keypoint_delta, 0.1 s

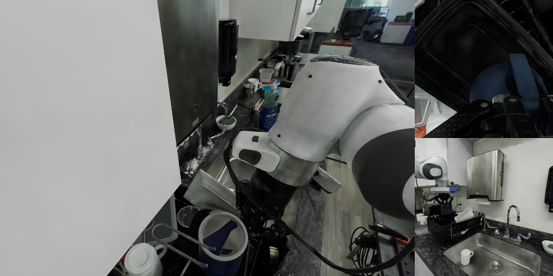R 72 402 229, -28 96 -9, 45 5 -89, 14. Camera 667, -1 59 81, 100 2 0

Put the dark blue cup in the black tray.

R489494495499497490486497515
